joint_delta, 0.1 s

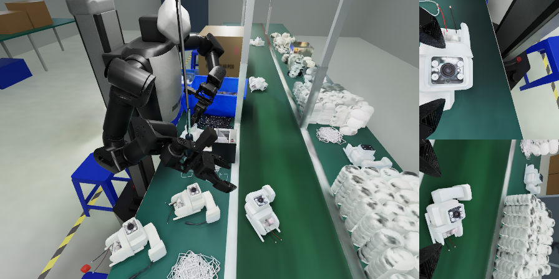R joints 20 -8 -27 -154 19 70 60, 373 -337 246, 78 21 -59, 28 -96 2, 92. L joints -73 65 -112 -129 -27 -35 -62, 110 166 106, -39 -11 -91, 20 96 -20, 75. Camera 347 -840 819, -10 78 -62, 99 13 0

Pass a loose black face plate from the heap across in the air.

L469532512493542494470499
